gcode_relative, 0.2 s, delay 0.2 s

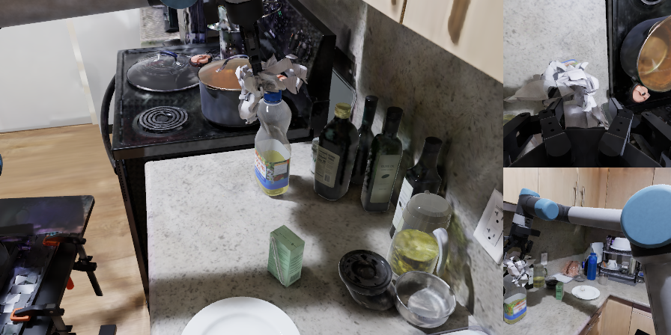R 665 209 342, 20 17 -97, -1 99 17, 64. Camera 578 -691 719, 7 80 -60, 100 -9 0

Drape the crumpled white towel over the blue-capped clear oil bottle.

G91 G1 X0.6 Y-1.5 Z-0.5 A0.0 B0.0 C0.0 S64.4
